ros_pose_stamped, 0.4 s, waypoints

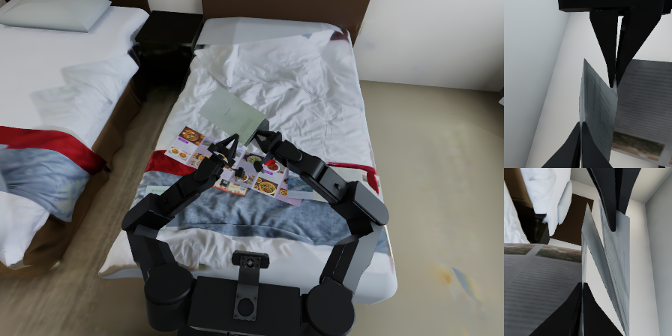R 521 24 464, 59 80 0, -21 15 97, 1. L 487 88 473, 74 -52 43, 36 -24 -90, 1. Camera -101 -2 1152, 57 3 -82, 9 -100 3
right_pose: {position: {x: 0.5210, y: 0.0237, z: 0.4643}, orientation: {x: 0.131, y: 0.694, z: 0.638, w: 0.309}}
right_gripper: {position: 0.0015}
left_pose: {position: {x: 0.4865, y: 0.0885, z: 0.4732}, orientation: {x: -0.243, y: 0.475, z: -0.750, w: 0.391}}
left_gripper: {position: 0.0010}

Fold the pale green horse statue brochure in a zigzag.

right_pose: {position: {x: 0.5143, y: 0.0236, z: 0.4634}, orientation: {x: 0.103, y: 0.700, z: 0.624, w: 0.333}}
right_gripper: {position: 0.0000}
left_pose: {position: {x: 0.4841, y: 0.0849, z: 0.4614}, orientation: {x: -0.244, y: 0.483, z: -0.748, w: 0.385}}
left_gripper: {position: 0.0000}
